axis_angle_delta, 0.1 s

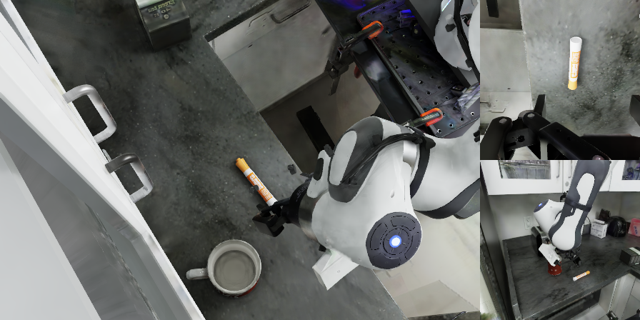R 481 106 133, 8 -46 -88, 99 14 2, 88. Camera 652 271 1056, -14 -26 -95, -88 47 0

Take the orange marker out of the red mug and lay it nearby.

position: -0.6 0.0 0.3; rotation: 0.63 0.54 0.56 1.8
